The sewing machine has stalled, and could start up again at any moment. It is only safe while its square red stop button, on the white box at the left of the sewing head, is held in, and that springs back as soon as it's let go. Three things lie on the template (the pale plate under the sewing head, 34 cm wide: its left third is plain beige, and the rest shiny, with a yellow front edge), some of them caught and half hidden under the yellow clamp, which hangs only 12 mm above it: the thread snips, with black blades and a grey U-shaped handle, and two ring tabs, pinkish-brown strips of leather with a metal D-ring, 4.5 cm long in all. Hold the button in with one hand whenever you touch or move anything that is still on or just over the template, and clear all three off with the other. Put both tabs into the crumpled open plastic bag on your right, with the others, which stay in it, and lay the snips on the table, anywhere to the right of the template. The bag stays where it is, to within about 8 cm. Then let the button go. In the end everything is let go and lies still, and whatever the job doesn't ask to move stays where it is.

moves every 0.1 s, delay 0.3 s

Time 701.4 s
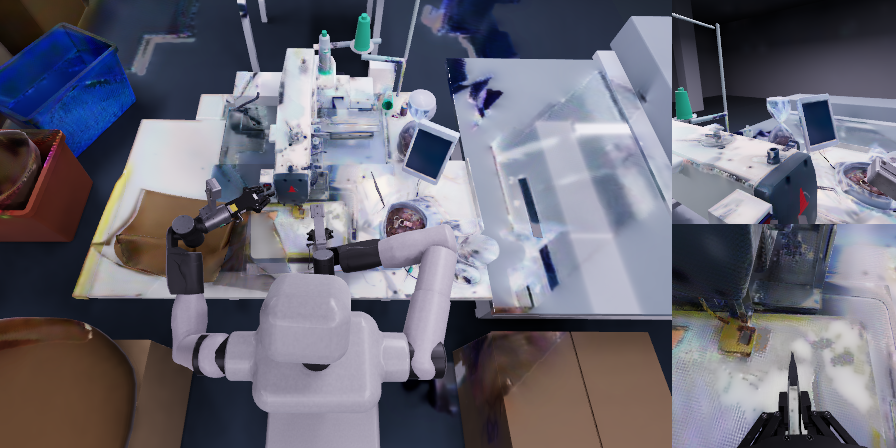C563 R494793395492565576600502509011e573720343 L456745403582509556556500417019e403773291

R560505480499505499490e547508455
R553502480500505499490e539504457
R544500482501504499490e530502461
R533499485500503499490e522500469
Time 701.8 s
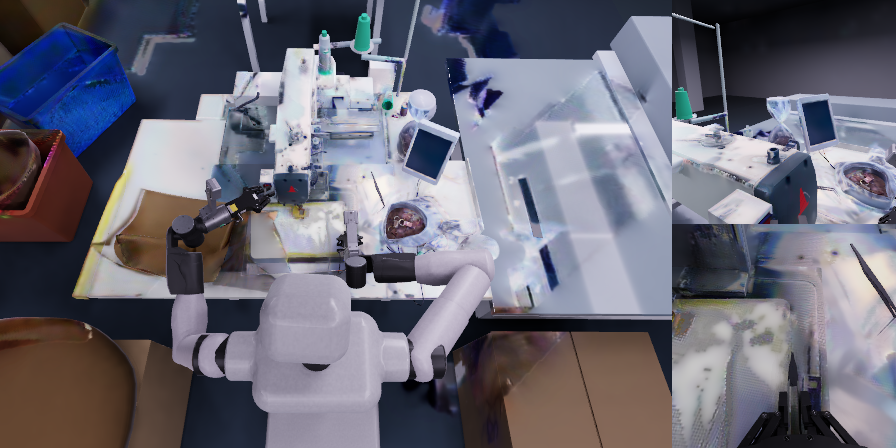C563 R519796390496565576600502504011e595725329 L456745403582509556556500417019e403773291

R520500490e512500481
R508500496e505500493
R502500499
hold
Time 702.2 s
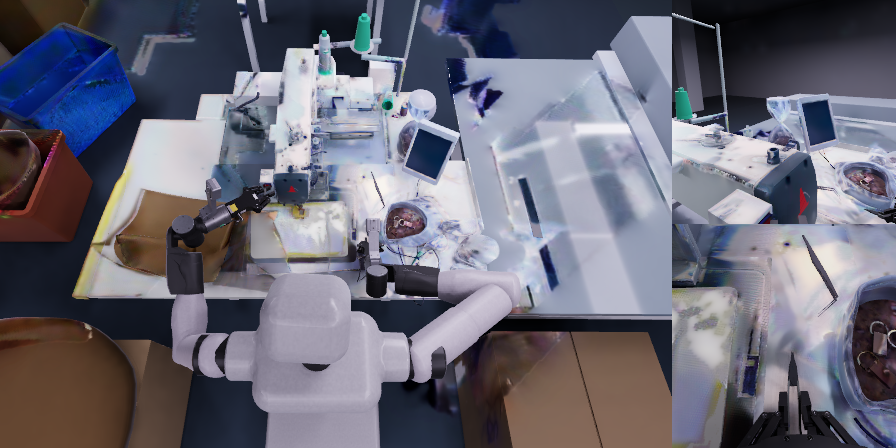C563 R535795384500564576600501499011e607726316 L456745403582509556556500417019e403773291

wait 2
R501504500
R501509500
R501514500
R500514499
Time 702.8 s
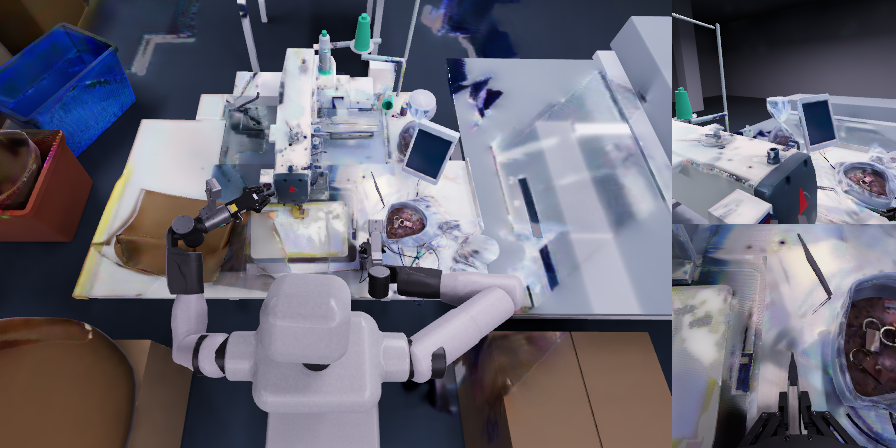C563 R536795384500564577600501499011e608726314 L456745403582509556556500417019e403773291

R500509499
R500507499
R499507500
R499505499500500499522
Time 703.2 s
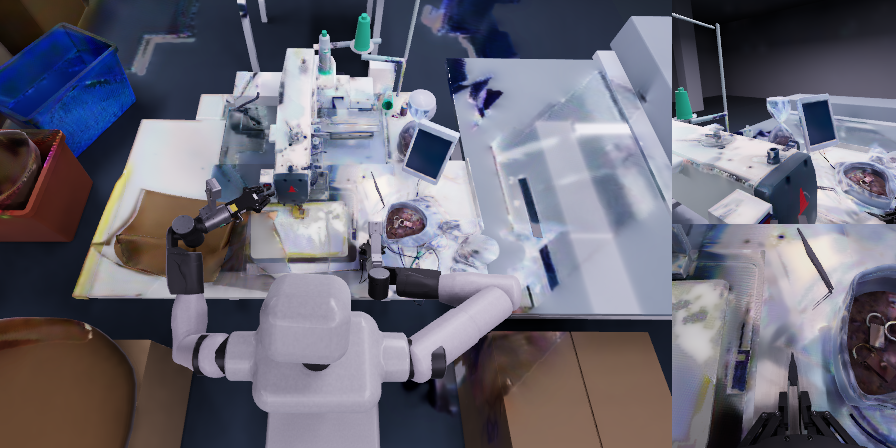C563 R536799384501564577600501499011e607727315 L456745403582509556556500417019e403773291

R500503499500500499522
R500501499500500500517
hold
R500495499
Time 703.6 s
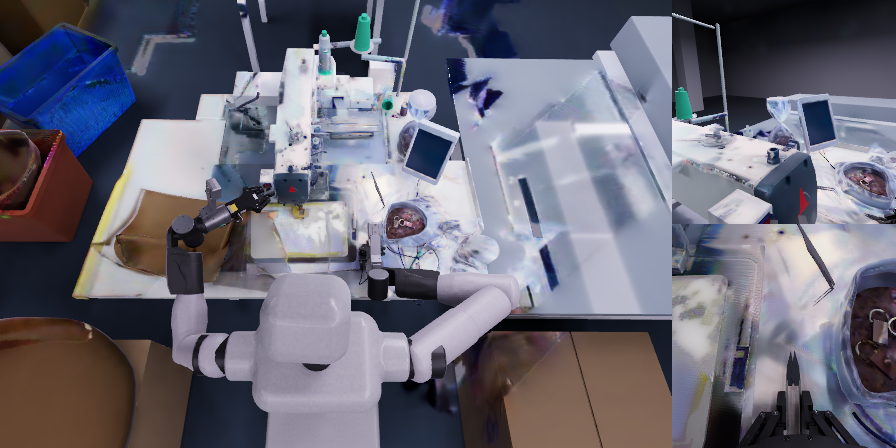C563 R536801384501564577600500499021e607728315 L456745403582509556556500417019e403773291

R500490499
R500486501
R501485502
R501485502
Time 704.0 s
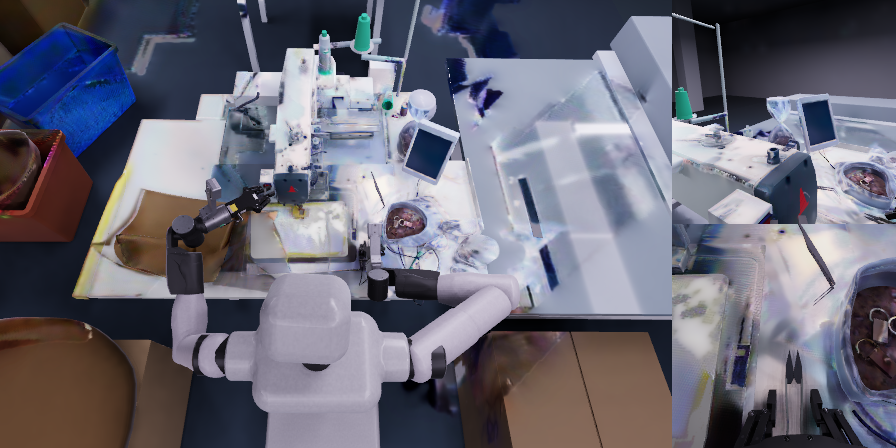C563 R536800383501564577600500499031e607727315 L456745403582509556556500417019e403773291

R501484502
R500489502e501492502
R500495502e500494503
hold
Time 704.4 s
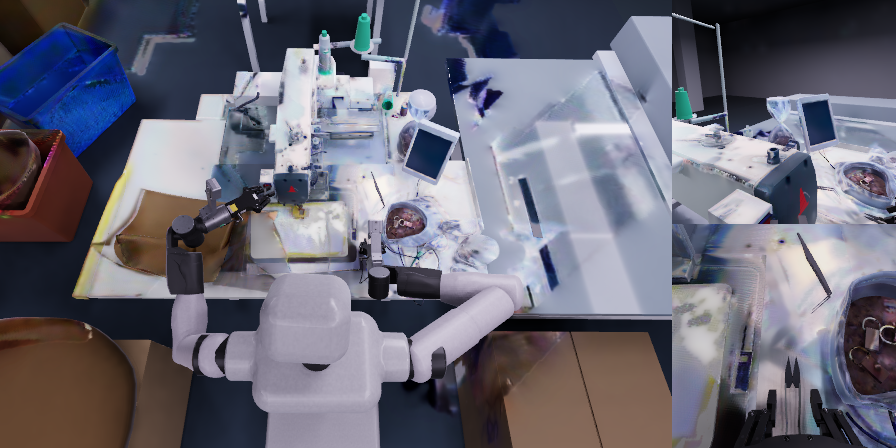C563 R536795383501565576600500499031e608725314 L456745403582509556556500417019e403773291

hold
hold
R500496500 L503497497
R500491500 L505494493
